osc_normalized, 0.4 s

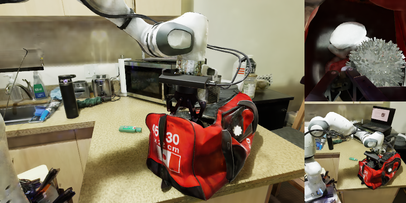R 517 -181 151, -13 0 -99, -32 95 4, 56. Camera 89 -506 427, 62 70 -34, 74 -67 -3

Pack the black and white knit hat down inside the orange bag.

[0.009, -0.016, -0.110, 0.004, -0.046, -0.075, 0.62]
